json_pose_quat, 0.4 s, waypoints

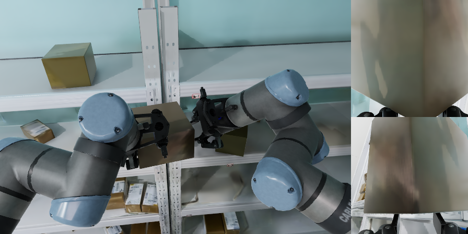R 356 -30 287, 43 59 -68, 73 22 65, 48. L 298 139 284, 66 9 -75, -72 -23 -66, 47. Camera -181 -5 696, 83 4 -55, 3 -100 -2
{"right": {"position": [0.356, -0.030, 0.287], "rotation": [0.032, 0.482, 0.781, 0.397], "gripper": 0.048}, "left": {"position": [0.298, 0.139, 0.284], "rotation": [0.252, -0.743, 0.568, -0.250], "gripper": 0.047}}

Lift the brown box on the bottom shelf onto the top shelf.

{"right": {"position": [0.352, -0.052, 0.314], "rotation": [0.041, 0.504, 0.768, 0.393], "gripper": 0.047}, "left": {"position": [0.307, 0.114, 0.312], "rotation": [0.245, -0.734, 0.578, -0.256], "gripper": 0.046}}
